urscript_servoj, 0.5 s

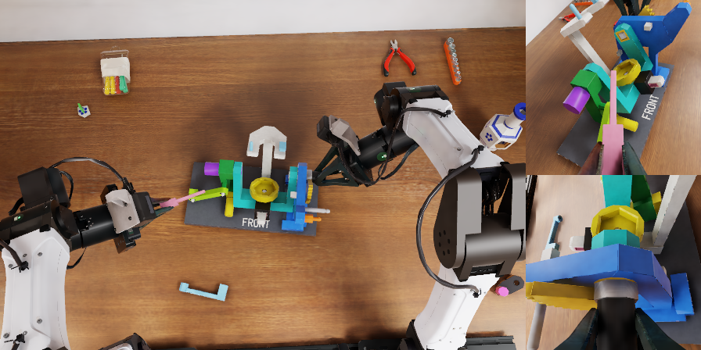R joints 4 117 86 -74 -54 -75, 329 -93 128, -21 80 -57, 88 -10 -46, 22. L joints 20 75 50 -56 65 94, 261 186 193, 37 -83 -42, -93 -32 -19, 11. Camera 33 35 906, 36 -2 -93, -4 -100 1
servoj([0.0664, 2.0425, 1.4938, -1.2921, -0.9376, -1.3163]) # right
rq_move(196) # right
servoj([0.3565, 1.3096, 0.8667, -0.9780, 1.1264, 1.6443]) # left
rq_move(225) # left

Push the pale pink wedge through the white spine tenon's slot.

rq_move(231) # right
servoj([0.3357, 1.5079, 0.7048, -0.5676, 1.2432, 1.9728]) # left
rq_move(255) # left
